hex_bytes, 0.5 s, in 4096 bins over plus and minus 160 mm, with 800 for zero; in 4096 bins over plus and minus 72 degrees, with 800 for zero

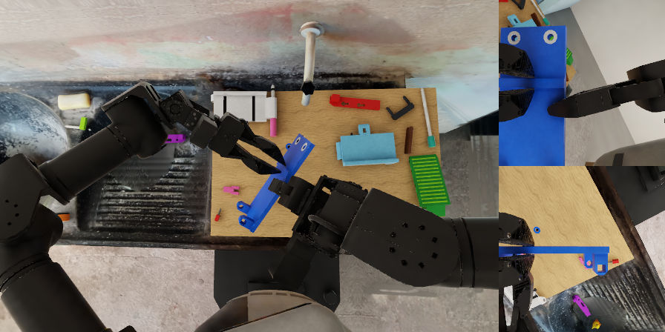R 7 654 28, -32 93 19, -81 -37 45, 11. L 7 671 80, 80 38 -46, -57 26 -78, 14. Camera 890, -9 99 12, 100 9 0

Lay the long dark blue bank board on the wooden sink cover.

805803759806802800C1E80080580E800800800FFF
